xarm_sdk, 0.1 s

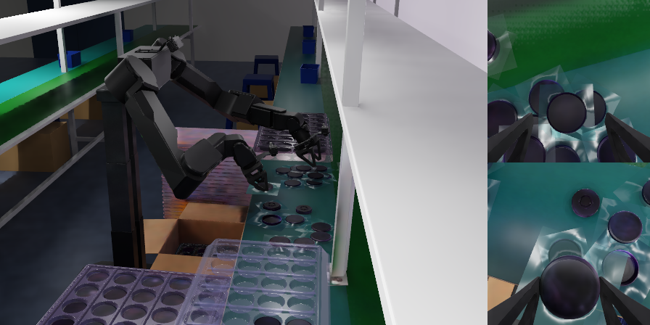R 407 -121 94, 49 15 -86, 27 -96 -2, 62. L 587 170 83, 50 -15 -85, -27 -96 1, 77. Camera 518 -1829 799, -10 93 -34, 99 10 0
right.set_servo_cartesian([406.5, -120.6, 94.3, -178.8, -30.8, 15.1])
right.set_gripper_position(528)
left.set_servo_cartesian([587.3, 169.5, 83.1, 179.4, -31.5, -15.5])
left.set_gripper_position(652)

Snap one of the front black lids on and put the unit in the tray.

right.set_servo_cartesian([413.9, -110.6, 64.3, -179.2, -29.9, 15.3])
right.set_gripper_position(433)
left.set_servo_cartesian([585.2, 174.2, 50.2, 180.1, -30.0, -15.5])
left.set_gripper_position(663)
